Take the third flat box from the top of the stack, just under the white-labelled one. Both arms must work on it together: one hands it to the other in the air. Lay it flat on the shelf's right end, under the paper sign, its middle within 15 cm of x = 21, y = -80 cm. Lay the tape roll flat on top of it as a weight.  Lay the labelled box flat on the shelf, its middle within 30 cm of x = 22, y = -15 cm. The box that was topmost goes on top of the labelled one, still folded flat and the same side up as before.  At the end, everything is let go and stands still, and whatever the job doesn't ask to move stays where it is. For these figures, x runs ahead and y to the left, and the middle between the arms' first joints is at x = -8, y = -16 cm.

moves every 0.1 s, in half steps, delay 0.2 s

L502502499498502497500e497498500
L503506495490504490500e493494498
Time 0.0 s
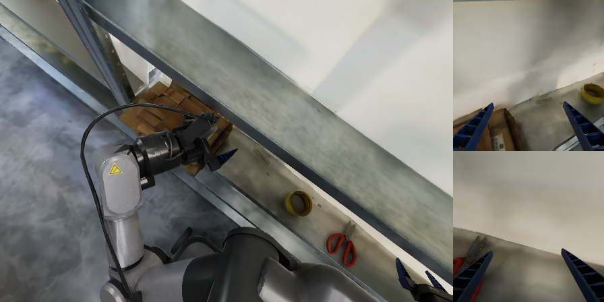C567 R684654221531561573593498463101e619638130 L524622311583528547549501413101e477632223

L504510489479506483500e486486498
L502516483468508475500e479478496
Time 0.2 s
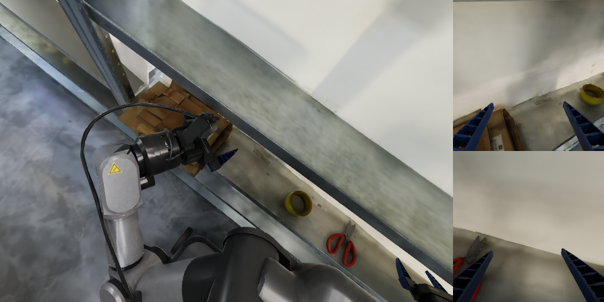C567 R684654221531561573593498463101e619638130 L524623310585526545548497412101e476631223

L498520481460508468500e474472495
L488526484450504463500e471466495
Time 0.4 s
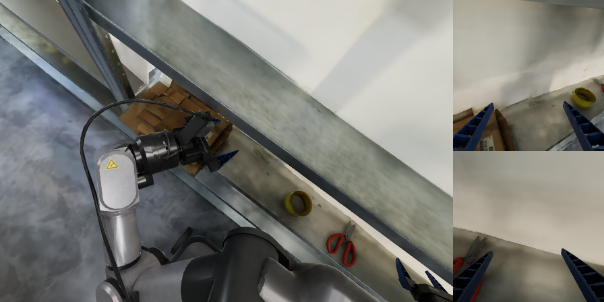C567 R684654221531561573593498463101e619638130 L525624308589523540544483412101e474629222

L476530488442500459500e469462496
L461536495440494458500e468458497
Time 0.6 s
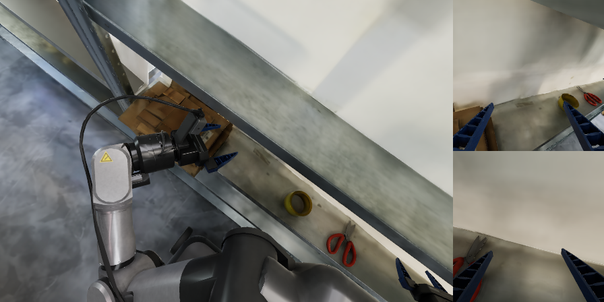C567 R684654221531561573593498463101e619638130 L524625307592516535538462416101e471626222

L443544502435486459500e468454497
L424554506432478462500e469450496
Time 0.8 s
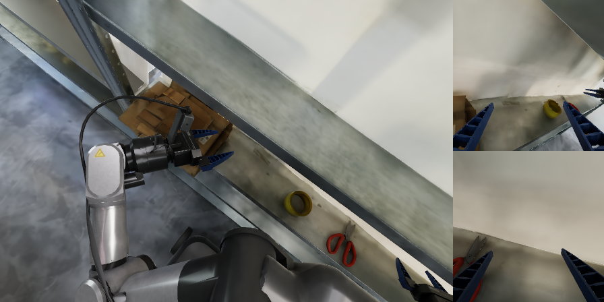C567 R684654221531561573593498463101e619638130 L521628306594508533531440427101e468621222

L406564510433472466500e470450498
L389572508436466474500e474450500
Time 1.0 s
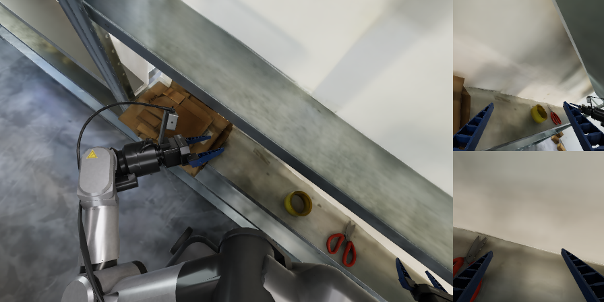C567 R684654221531561573593498463101e619638130 L513633307592503539525420446101e465617221

L376576503441460480500e476452498
L369574495448458485500e480454500
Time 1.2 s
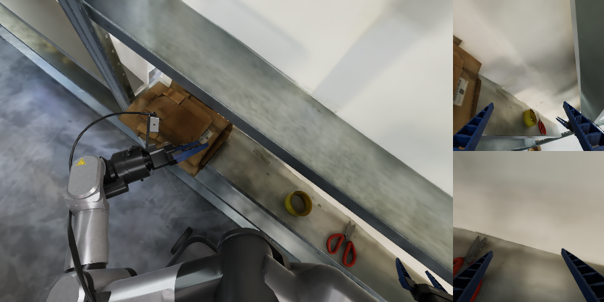C567 R684654221531561573593498463101e619638130 L502639308587503549520407469101e462612221

L369570488454460493500e483458501
L378558484460464498500e487464503
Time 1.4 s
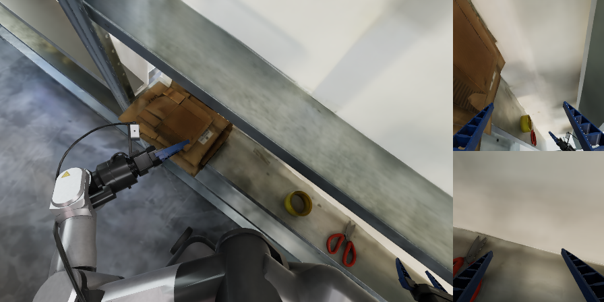C567 R684654221531561573593498463101e619638130 L489647309579508561517402490101e460607221

L394544481470470501500e490470500
L420530482480478503500e493478501
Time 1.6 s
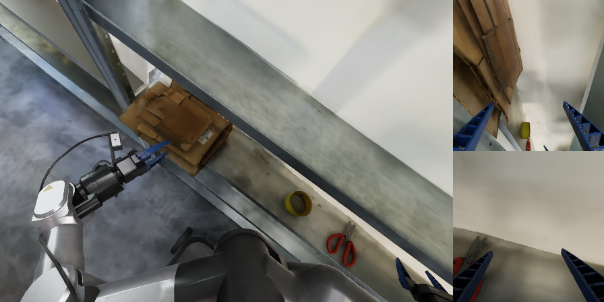C567 R684654221531561573593498463101e619638130 L476653307570516569516402507101e459603221

L452518487488486501500e496486501
L479508493496494501500e498494501
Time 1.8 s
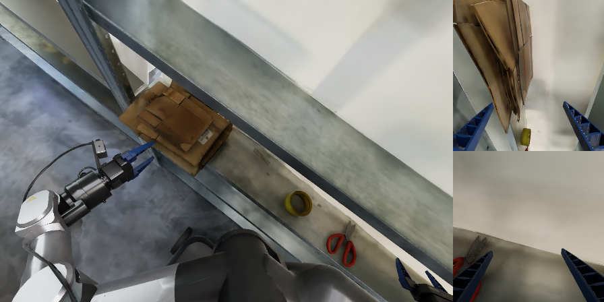C567 R684654221531561573593498463101e619638130 L467656306564522573516403516101e458601221

L495504497
L499500498
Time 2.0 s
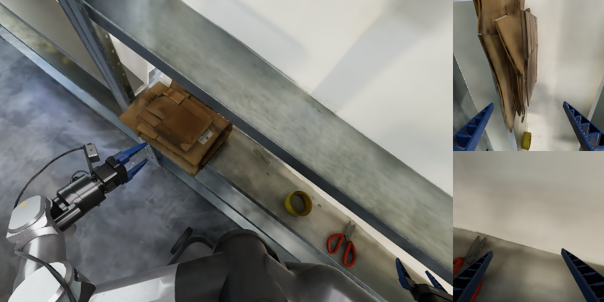C567 R684654221531561573593498463101e619638130 L465657305562524575515403518101e458600222

hold
hold
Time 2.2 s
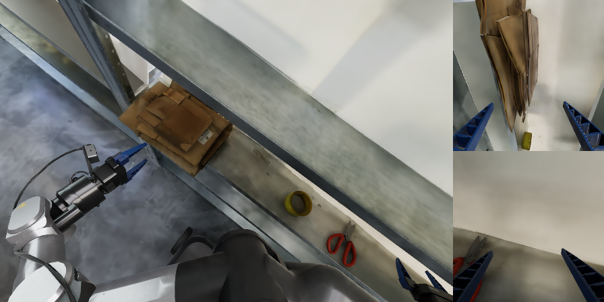C567 R684654221531561573593498463101e619638130 L464657305562524575516403518101e458600221

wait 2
L506508508500500500460
L512516516502500499460
L519524521502500496460
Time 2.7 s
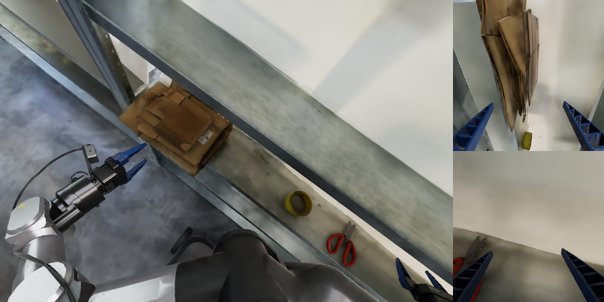C567 R684654221531561573593498463101e619638130 L464657305562524575516403518088e458601222

L520530522502498496467
L521530524503498498479
